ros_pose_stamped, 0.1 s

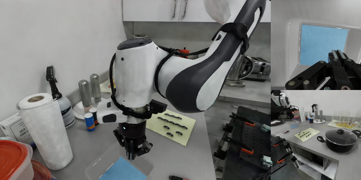R 436 445 117, 2 2 -100, -99 -11 -2, 6. Camera 259 645 495, 56 -69 -47, -77 -63 1
pose: {position: {x: 0.4358, y: 0.4447, z: 0.1175}, orientation: {x: -0.743, y: 0.669, z: 0.002, w: 0.014}}
gripper: {position: 0.0056}

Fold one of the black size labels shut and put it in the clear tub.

pose: {position: {x: 0.4278, y: 0.4918, z: 0.1081}, orientation: {x: -0.733, y: 0.681, z: -0.001, w: 0.001}}
gripper: {position: 0.0000}
